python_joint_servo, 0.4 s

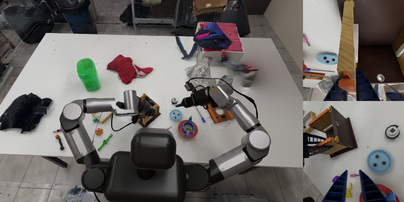R joints -103 -90 80 -95 43 -67 90, 415 -167 179, 19 60 -78, 47 -75 -46, 22. L joints 63 159 89 -112 -88 -50 50, 423 -10 111, 38 -37 -85, 68 73 -1, 12. Camera -130 -32 1051, 55 3 -83, 5 -100 0
right.servo_j([-1.797, -1.568, 1.390, -1.651, 0.750, -1.177, 1.573])
right.gripper.move(0.022)
left.servo_j([1.091, 2.779, 1.557, -1.958, -1.530, -0.865, 0.876])
left.gripper.move(0.012)

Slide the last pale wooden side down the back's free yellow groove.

right.gripper.move(0.023)
left.servo_j([1.103, 2.787, 1.547, -1.961, -1.550, -0.854, 0.863])
left.gripper.move(0.000)
